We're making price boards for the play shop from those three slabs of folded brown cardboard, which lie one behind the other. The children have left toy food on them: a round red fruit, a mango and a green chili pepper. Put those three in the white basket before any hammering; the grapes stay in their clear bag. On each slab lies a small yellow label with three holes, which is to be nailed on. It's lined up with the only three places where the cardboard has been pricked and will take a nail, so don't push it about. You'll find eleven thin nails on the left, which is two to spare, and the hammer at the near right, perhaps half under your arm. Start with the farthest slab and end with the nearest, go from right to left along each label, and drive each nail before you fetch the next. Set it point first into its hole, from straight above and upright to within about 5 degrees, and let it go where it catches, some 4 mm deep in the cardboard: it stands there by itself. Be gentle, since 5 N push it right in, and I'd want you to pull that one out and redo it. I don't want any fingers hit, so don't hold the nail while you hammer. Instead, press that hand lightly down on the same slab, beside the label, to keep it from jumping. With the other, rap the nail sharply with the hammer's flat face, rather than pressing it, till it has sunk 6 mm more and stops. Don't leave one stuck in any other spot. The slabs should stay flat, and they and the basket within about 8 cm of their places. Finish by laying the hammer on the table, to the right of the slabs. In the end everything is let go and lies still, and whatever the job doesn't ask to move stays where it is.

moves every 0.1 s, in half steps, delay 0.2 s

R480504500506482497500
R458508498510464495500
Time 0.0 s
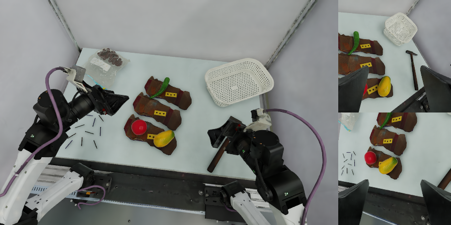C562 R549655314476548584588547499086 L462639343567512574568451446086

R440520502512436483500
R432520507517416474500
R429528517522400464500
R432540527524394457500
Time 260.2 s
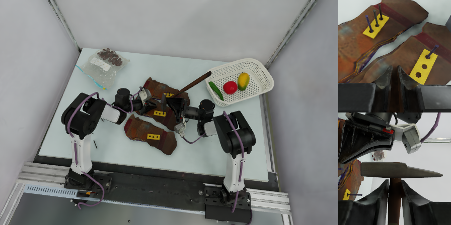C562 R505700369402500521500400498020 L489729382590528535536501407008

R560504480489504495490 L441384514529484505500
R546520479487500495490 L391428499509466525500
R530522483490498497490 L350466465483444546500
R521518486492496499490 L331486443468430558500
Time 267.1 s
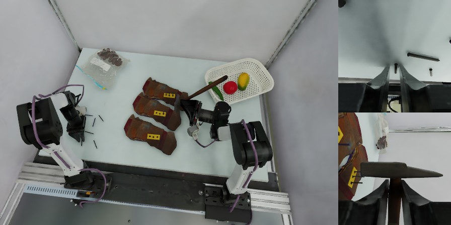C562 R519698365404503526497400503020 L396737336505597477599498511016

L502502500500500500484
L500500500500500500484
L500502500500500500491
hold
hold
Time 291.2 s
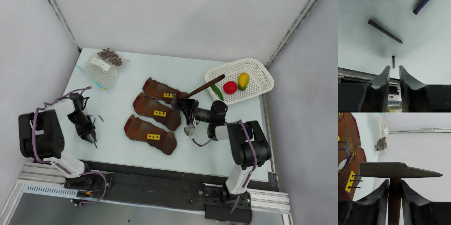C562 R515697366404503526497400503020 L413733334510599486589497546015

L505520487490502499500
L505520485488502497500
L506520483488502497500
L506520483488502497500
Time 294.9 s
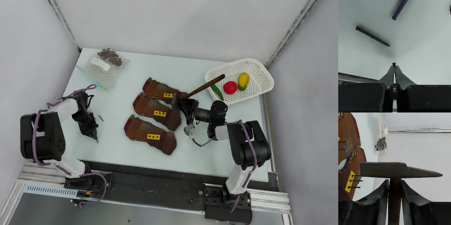C562 R515697366404503526497400503020 L417729342503600505593495536001

L606408608586560515500
L617406601588566511500
L625400598591570507500
L634394589595574500500
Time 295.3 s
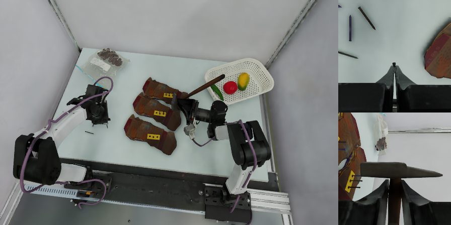C562 R515697366404503526497400503020 L434716356505590543600493503001

L643386584598578494500
L644382572599580486500
L649378561600584480500
L647376543600586472500
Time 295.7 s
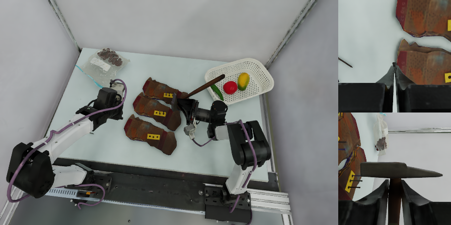C562 R515697366404503526497400503020 L451708363523572565595497469001

L648370531601590467500
L635388518593588464500
L621410508583586463500
L601442502567578465500
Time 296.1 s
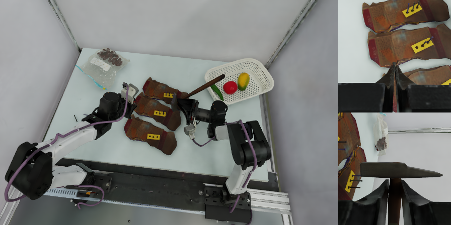C562 R515697366404503526497400503020 L471699369560539570574507433001

L584456497555570464500
L559482508539554470500
L544506514526540477500
L534524517513526487500
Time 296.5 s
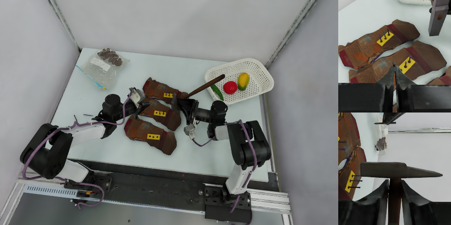C562 R515697366404503526497400503020 L483702370581522554554509416001

L532528519505516491500
L532504519505512493500
L534484519509510493500
L528472515513508491500
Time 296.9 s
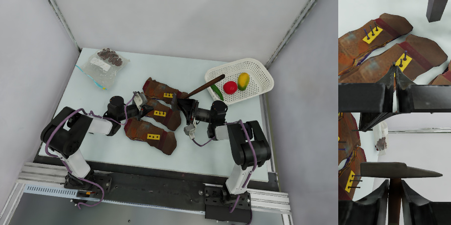C562 R515697366404503526497400503020 L487716371587523544545504411001

L523474508511508493500
L521474504511510493500
L519470504513510493500
L519464504513510493500
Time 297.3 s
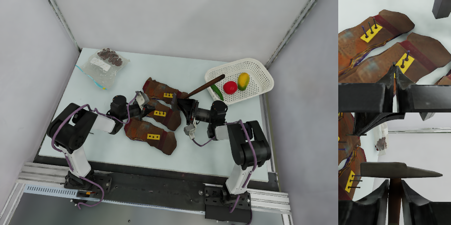C562 R515697366404503526497400503020 L488718372587524544544503410001

L519464506513508493500
L519460506515508492500
L517460506515508492500
L517462506515508492500
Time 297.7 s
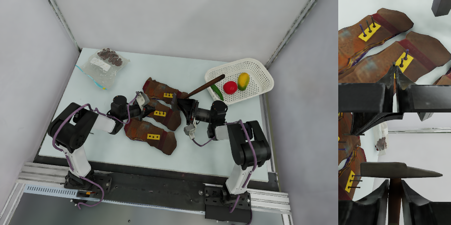C562 R515697366404503526497400503020 L488719372587524543544502410001

L517462506515508492500
L517464506513506493500
L513472505512504495500
L506482501508502497500
L500492502
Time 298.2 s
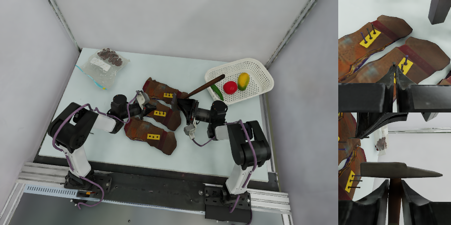C562 R515697366404503526497400503020 L490715372589520542542505409001

L498496502
hold
hold
hold
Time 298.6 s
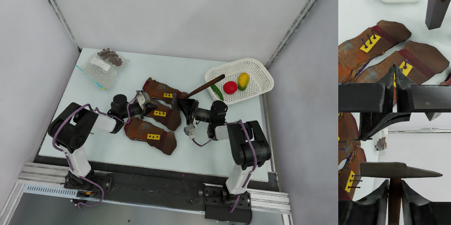C562 R515697366404503526497400503020 L490714372589518541541506409001

L496506500498498502500
L496514502494498503500
L496520500492498503500
L496528500492498505500
L496526500492498505500
L496532498490498505500
L496536498488498505500
L496538498488498505500
L494542499488498505500
L496540498488498505500
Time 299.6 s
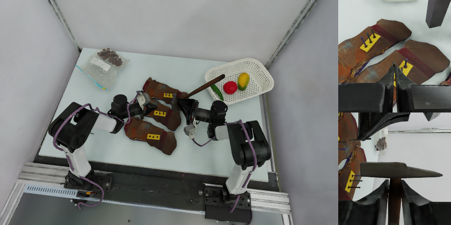C562 R515697366404503526497400503020 L490716372589519541540506409001

L496538498488498505500
L494530499490498505500
L496524500492498503500
L496520500492498503500
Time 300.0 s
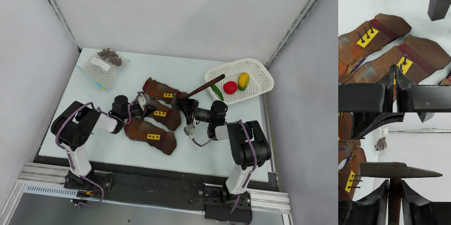C562 R515697366404503526497400503020 L490718372589521540540504409001

L496522500492498503500
L496520500492498503500
L496520500492498503500
L496518500492498503500
L496514498494498503500
L496510500
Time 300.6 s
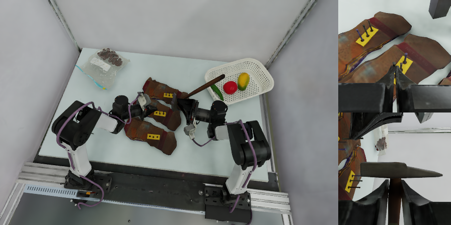C562 R515697366404503526497400503020 L490719372589522540540504409001

L496506500
L496504500
hold
hold
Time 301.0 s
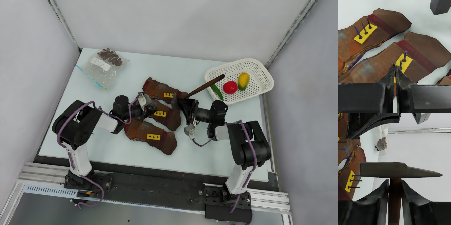C562 R515697366404503526497400503020 L490721372589524540540502409001

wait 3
L498500500
L498502500
L498504498
L500506498
L500508498
L498510498
L498508498498500500500
L500506498
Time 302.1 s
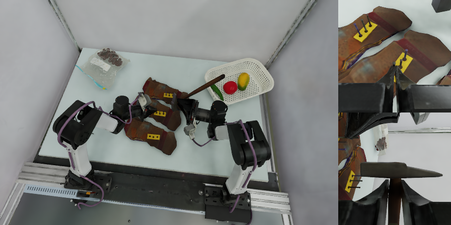C562 R515697366404503526497400503020 L490722372588525540541502409001

L498506498
L498508498
L500510498498502500500
L500512498
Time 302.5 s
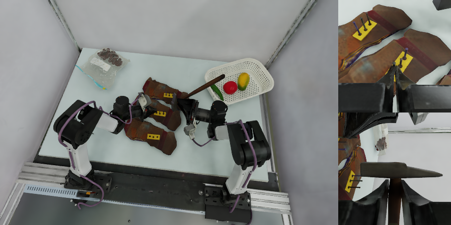C562 R515697366404503526497400503020 L490722372588525540541501409001

L500512496
L500514496496502500500
L500510498
L500510498
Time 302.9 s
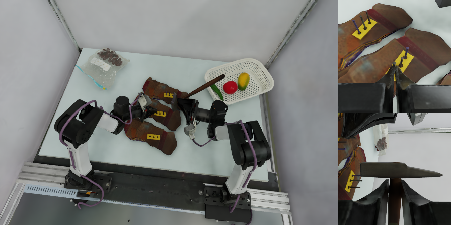C562 R515697366404503526497400503020 L490723372588525540541501409001

L500510496
L500508496
L502504496
L502504498
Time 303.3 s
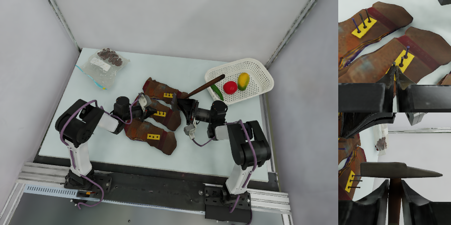C562 R515697366404503526497400503020 L490724372588526540541501409001

L502502498
L502502498
hold
hold
